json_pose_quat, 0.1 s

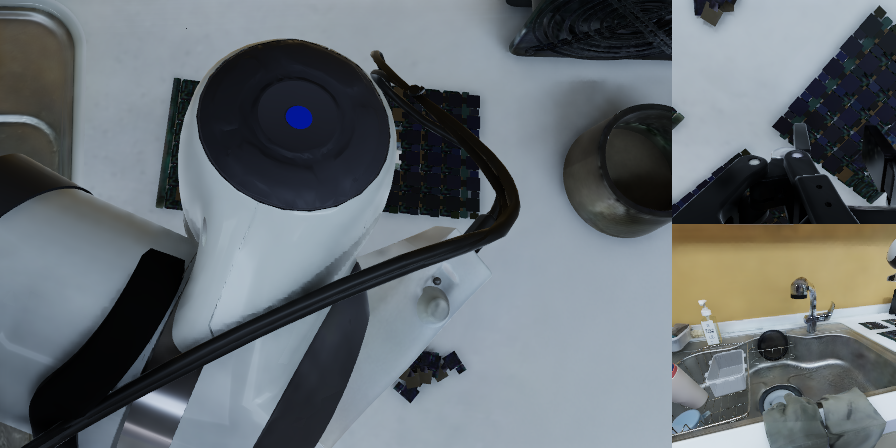R 562 -236 46, 0 0 -100, -67 74 0, 36. Camera 453 -208 699, 23 -13 -97, -3 -99 12
{"arm": {"position": [0.562, -0.236, 0.046], "rotation": [0.002, 0.362, -0.932, 0.001], "gripper": 0.036}}

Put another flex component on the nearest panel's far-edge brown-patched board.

{"arm": {"position": [0.563, -0.251, 0.045], "rotation": [0.002, 0.240, -0.971, 0.001]}}
